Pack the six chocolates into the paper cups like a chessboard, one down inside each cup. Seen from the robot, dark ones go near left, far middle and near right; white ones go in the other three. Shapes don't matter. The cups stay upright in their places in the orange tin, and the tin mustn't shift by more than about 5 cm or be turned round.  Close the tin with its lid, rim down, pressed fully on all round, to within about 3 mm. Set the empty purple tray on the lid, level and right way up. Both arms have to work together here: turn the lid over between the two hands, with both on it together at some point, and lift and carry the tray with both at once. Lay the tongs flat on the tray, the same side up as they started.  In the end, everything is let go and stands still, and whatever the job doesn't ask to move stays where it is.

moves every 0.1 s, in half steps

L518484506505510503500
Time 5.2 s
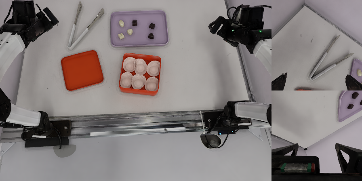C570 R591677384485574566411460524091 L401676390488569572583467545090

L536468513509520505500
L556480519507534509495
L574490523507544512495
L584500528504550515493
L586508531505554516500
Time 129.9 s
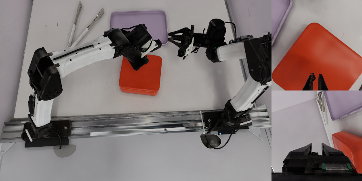C570 R536681379403510524502595470022 L507695351534592518549499413004

R516448594456540509500 L485590471487488528500
R516448594453542509500 L481584476489492521500
R515448593452540510500 L487552480496496514500
R515448590450542511500 L488534482497498510500
R515454583449540513500 L489524480497500510500
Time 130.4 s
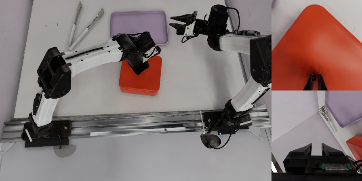C570 R537673393409514539491584447022 L506704350526595515553500415003

R512460577449540513500 L489522480496500508500
R509466572449540513500 L489524480496500508500
R505468567450538514500 L489522480496500508500
R502476564449538513500 L489522480496500508500
R500484561449538513500 L493516485498502507500
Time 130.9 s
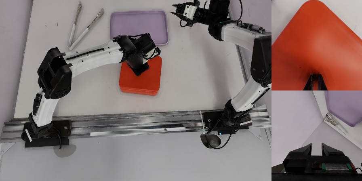C570 R539666405417522551473565429022 L506706349524596516553501415003

R495494558447536511504 L497486492500500500500
R489508554446536512500 L502458496502500496500
R484522551445536511500 L502434499502500493500
R484532548443536509500 L501412502505500491500
R485534545445536508500 L494394518506494488500
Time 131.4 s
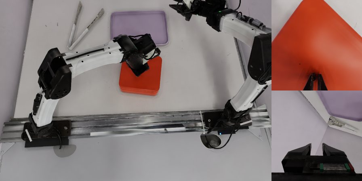C570 R538666413425534557457540419026 L505704349522596516553501415003

R485534542448536508500 L487380536508486484500
R485538540449538507500 L475390558509476483505
R483542536449538507500 L463406575511470481505
R483546534450540504500 L452426591511464481506
R484548531451540503500 L450440595512462483500
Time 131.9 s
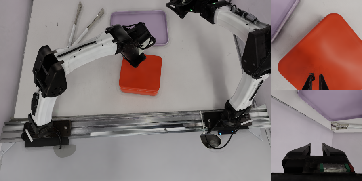C570 R536672418435549558441514421026 L501697357524595520564500423007

R487554528453542502500 L455446594514462482500
R488556527453542502500 L459448593515464480500
R491562525453542499500 L458450592515464480505
R492562522455544498500 L458450595516464482505
R494566518458544495500 L457452598518462481505
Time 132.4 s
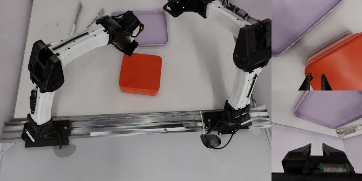C570 R535681421447566554425493434026 L492697371523593527579499439013

R496568514459546494500 L457456598516462482500
R500572513460546491500 L457462598516462482500
R504572512461546490500 L454470597515462483500
R507574509464548487500 L456476599516462485505
R512576506465548484500 L457486600516462485505
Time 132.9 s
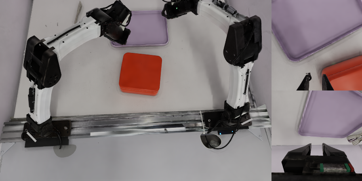C570 R536694421462581546411483457026 L484695384522590537590495457017

R515576503466550483500 L460494601514462486506
R518578501468550482500 L459496603514462486500
R526578497470550481500 L459492603516460485505
R532578495471550477500 L460484608518460484500
R524556499481538482500 L460480608520460484500
